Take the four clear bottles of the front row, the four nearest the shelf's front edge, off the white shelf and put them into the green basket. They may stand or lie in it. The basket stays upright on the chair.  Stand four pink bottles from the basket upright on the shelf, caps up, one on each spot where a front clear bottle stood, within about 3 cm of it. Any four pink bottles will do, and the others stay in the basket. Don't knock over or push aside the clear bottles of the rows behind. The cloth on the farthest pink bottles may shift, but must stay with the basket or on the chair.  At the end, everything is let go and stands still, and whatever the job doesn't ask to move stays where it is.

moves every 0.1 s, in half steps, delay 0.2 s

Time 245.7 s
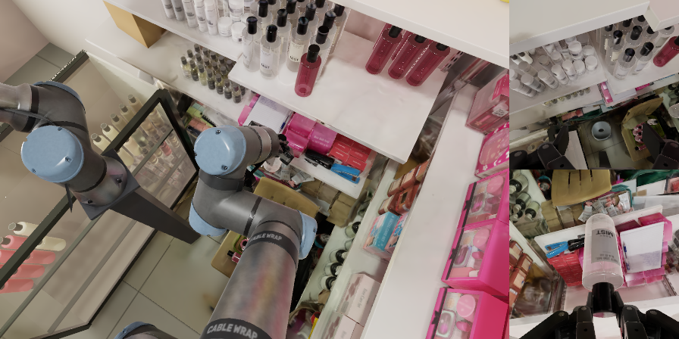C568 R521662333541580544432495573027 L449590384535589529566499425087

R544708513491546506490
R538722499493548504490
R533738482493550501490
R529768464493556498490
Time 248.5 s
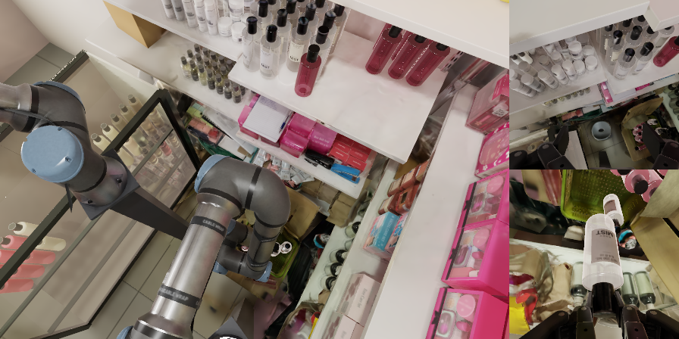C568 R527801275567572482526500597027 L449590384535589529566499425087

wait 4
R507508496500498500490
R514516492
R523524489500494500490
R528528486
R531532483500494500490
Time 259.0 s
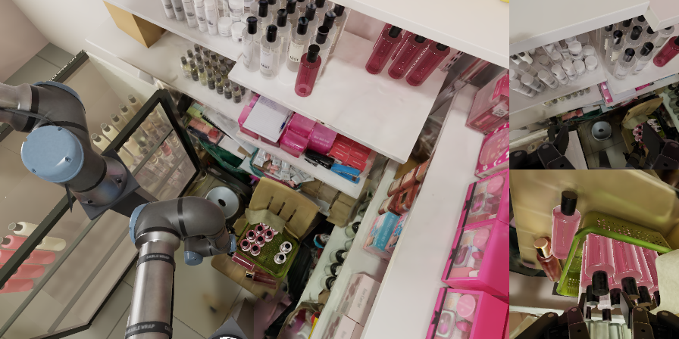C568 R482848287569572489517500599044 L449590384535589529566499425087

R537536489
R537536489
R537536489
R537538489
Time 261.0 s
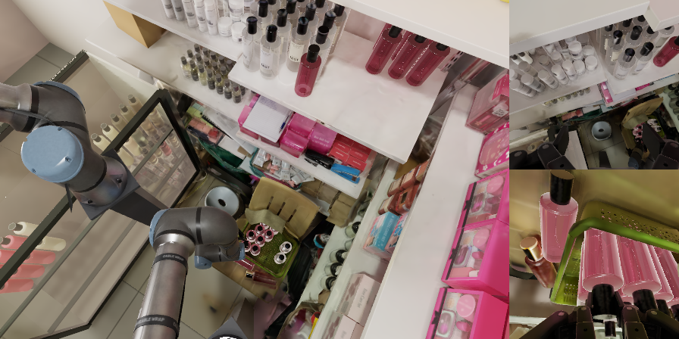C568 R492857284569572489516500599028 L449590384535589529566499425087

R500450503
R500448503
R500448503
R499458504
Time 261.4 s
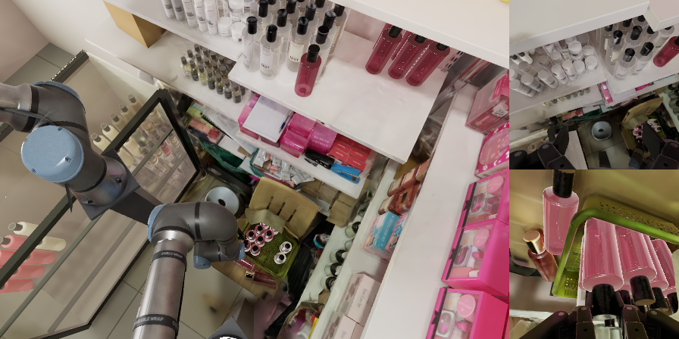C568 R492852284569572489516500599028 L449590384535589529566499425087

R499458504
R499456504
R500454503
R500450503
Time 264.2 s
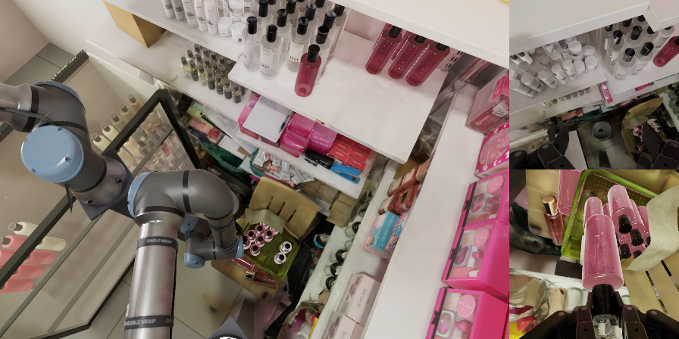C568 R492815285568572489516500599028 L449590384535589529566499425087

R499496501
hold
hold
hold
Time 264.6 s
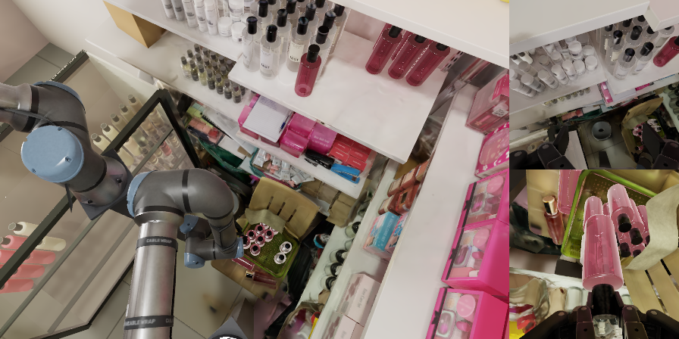C568 R492814285568572489516500599028 L449590384535589529566499425087

R498496507
R498484524497498503490
R496464551497494506490
R496436585496490510490
R497406620496484515490
R498372650494480520490
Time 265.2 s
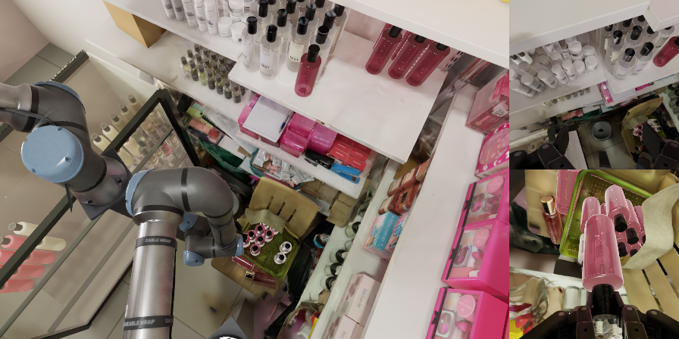C568 R491811289568573489515500599028 L449590384535589529566499425087

R500338675495474524490
R506302692495468524490
R508338651497474520490
R512312656498470518490
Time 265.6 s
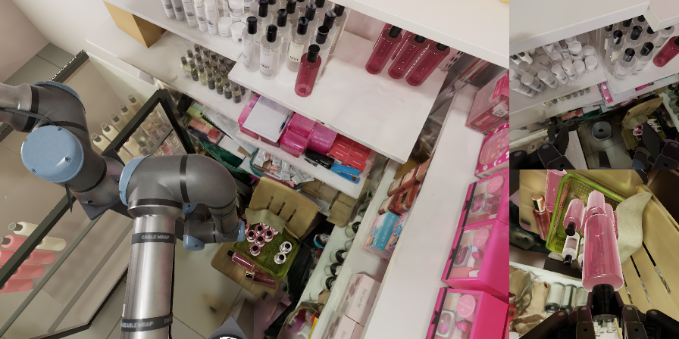C568 R491795308562578494506503600028 L449590384535589529566499425087

R519284657500464520490
R517324623501470516490
R522286632501464516490
R529252631504456516490
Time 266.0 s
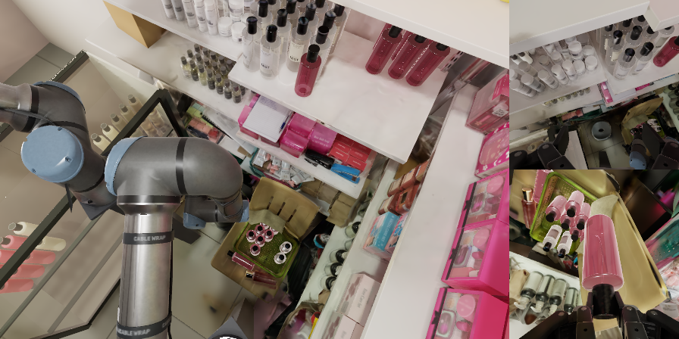C568 R492772327556583501492504600028 L449590384535589529566499425087

R525296604503464511490
R532256602505458511490
R535228594507452510490
R530278571506460506490
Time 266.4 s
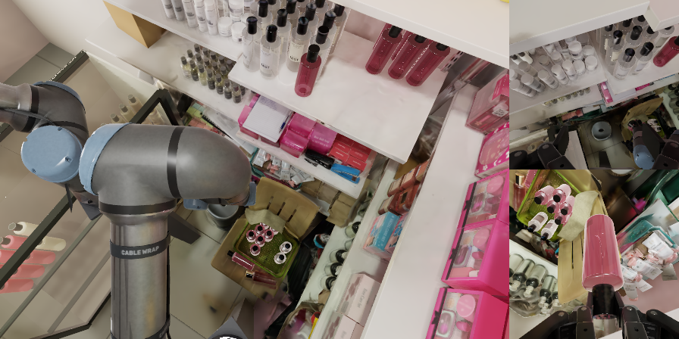C568 R495746341550586511477502597028 L449590384535589529566499425087

R533246563507454504490
R536224549510450502490
R529278533508458500490
R531252520511454497490
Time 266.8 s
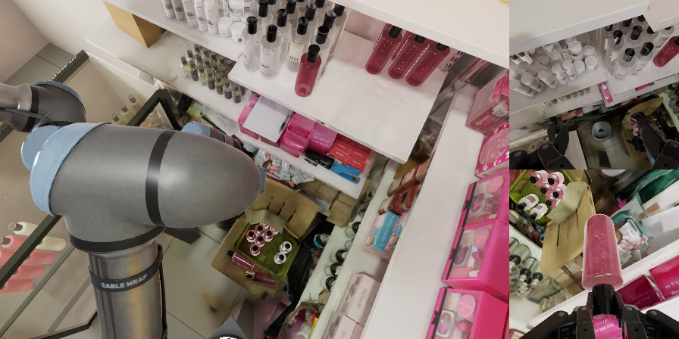C568 R499716351544587522459498591028 L449590384535589529566499425087

R530240505513450493490
R524294499510460493490
R524276488511456489490
R522272473513454485490
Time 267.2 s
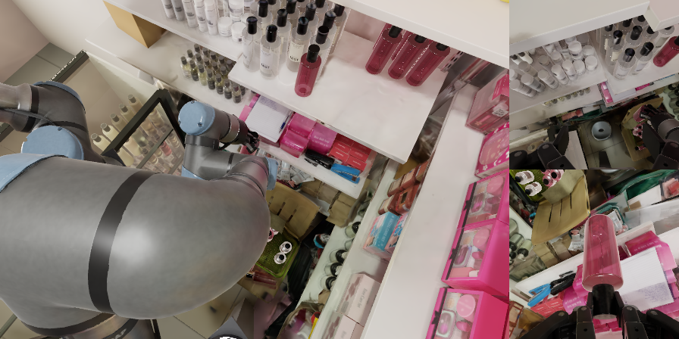C568 R502685353540585534442494581028 L449590384535589529566499425087

R519262462514450483490
R515262449516450479490
R511278442514452478490
R507304441514458478490
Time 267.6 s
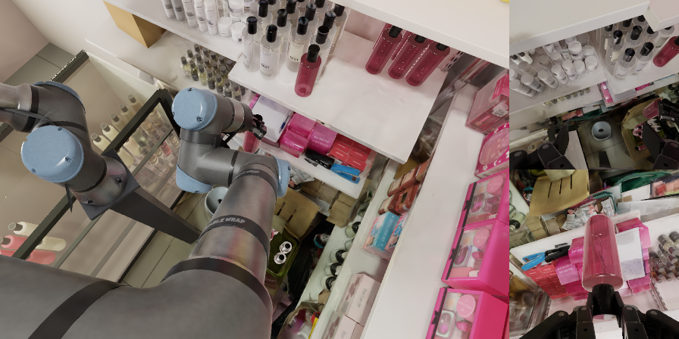C568 R504658350537581546427494568028 L449590384535589529566499425087

R504336443513464479490
R501372452510472482490
R501408463507480487490
R499444476503488492490
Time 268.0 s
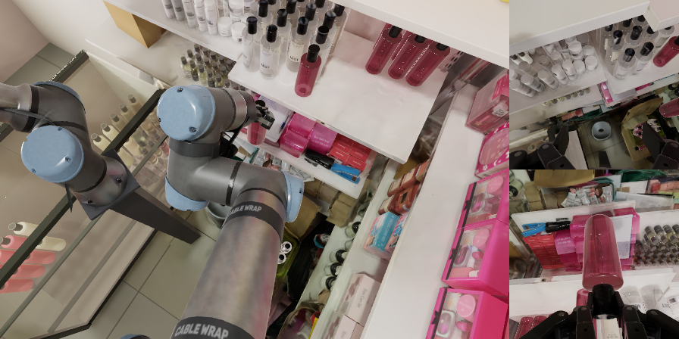C568 R505635343535574557416497554028 L449590384535589529566499425087

R500468486501492496490
R502486493
R503494497
hold
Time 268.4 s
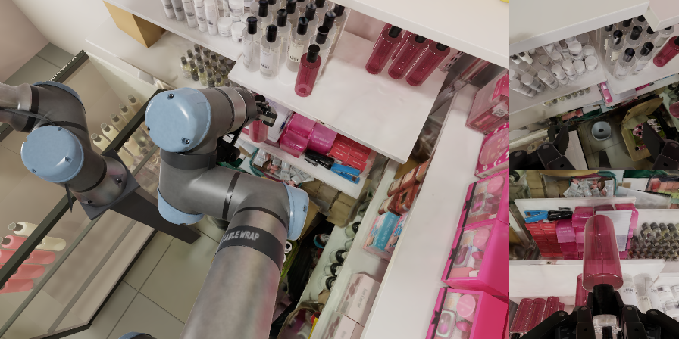C568 R505628340534572560413500550028 L449590384535589529566499425087

hold
hold
hold
hold
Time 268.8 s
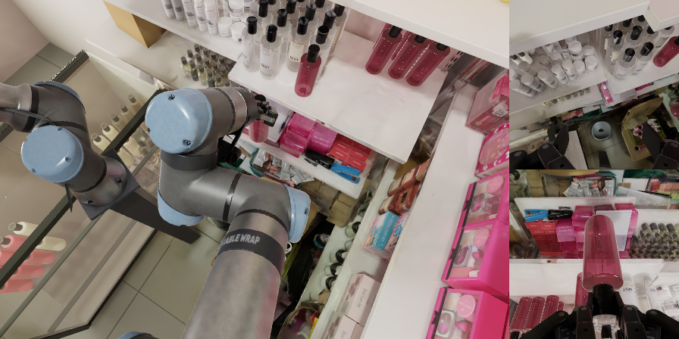C568 R505627340534572560413500549028 L449590384535589529566499425087

R505496517
R523484561
R545470618
R568462674
R585462708
R586468709
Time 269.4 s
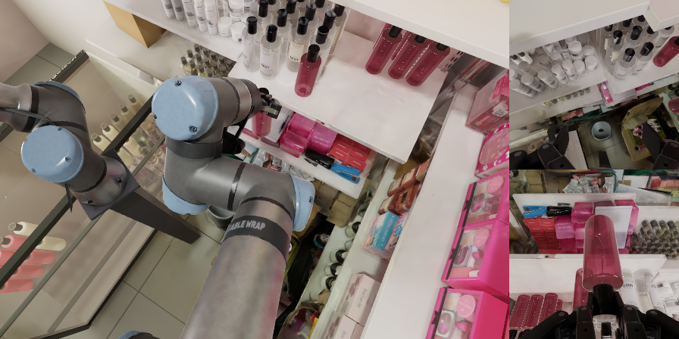C568 R508625349534572560413500549028 L449590384535589529566499425087

R574478676
R552488622
R530494574
R515498538
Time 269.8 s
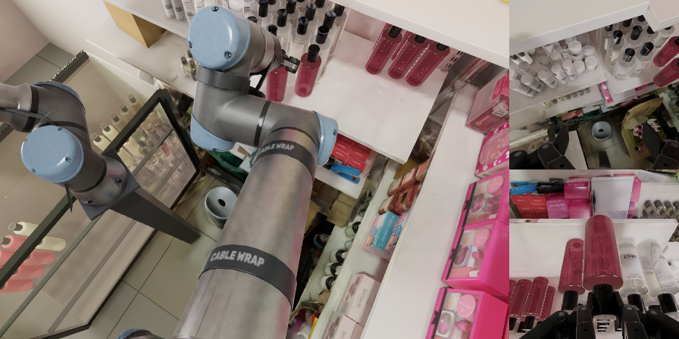C568 R518621372534572560413500549028 L449590384535589529566499425087

R507500518
R503500509
R501502504
hold
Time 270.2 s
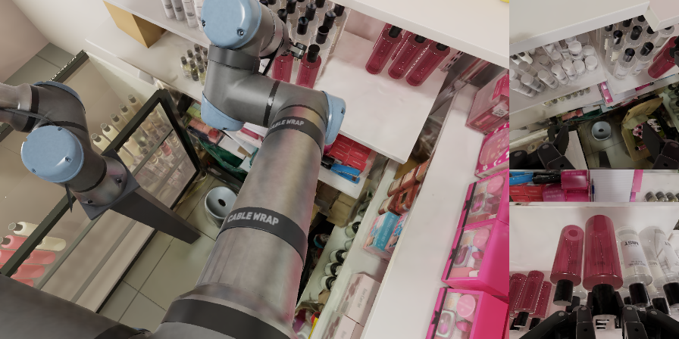C568 R520621377534572560413500549028 L449590384535589529566499425087

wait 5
R506500509
R511504520
R518506530
R522506537
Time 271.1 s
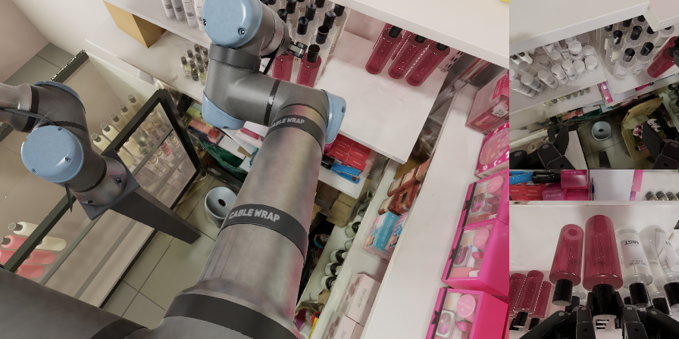C568 R520621377534572560413500549028 L449590384535589529566499425087

R523508541
R523510541
R525510543
R522508537
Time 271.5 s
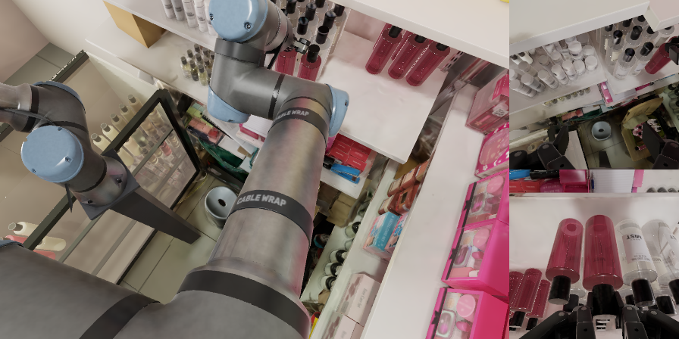C568 R523622382534572560413500549028 L449590384535589529566499425087

R518516530
R514522523
R508526514
R506526509
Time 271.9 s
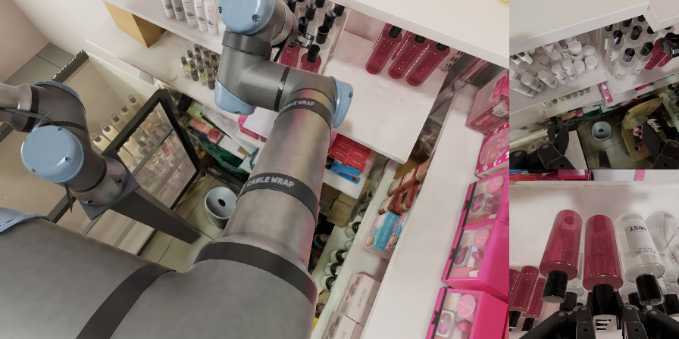C568 R525624386534572560413500549028 L449590384535589529566499425087

R503520506
R503516503
R501512501500500500517
R500508500500500500517
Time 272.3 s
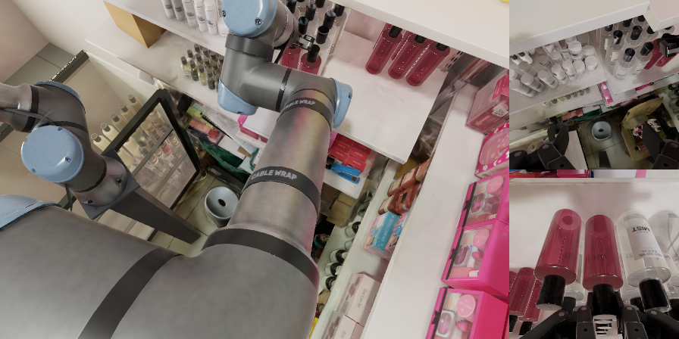C568 R526626387534572560413500549028 L449590384535589529566499425087

R500506500500500500517
R500504500500500500517
R500504500500500500516
R501504499
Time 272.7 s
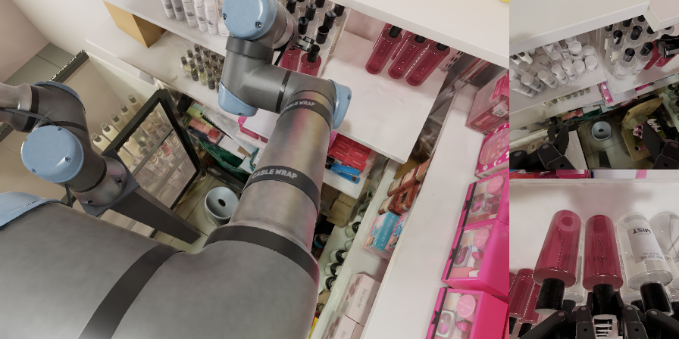C568 R526627387534572561413500549044 L449590384535589529566499425087

R496494493
R492484486
R488474479
R485464473
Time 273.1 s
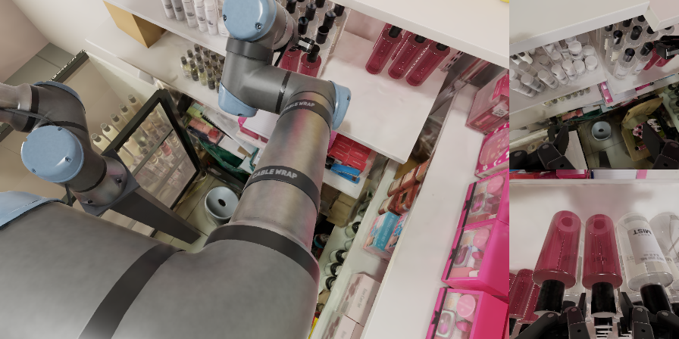C568 R526627387534572560413500549044 L449590384535589529566499425087

R483460471
R482458470
R482458470
R482458470
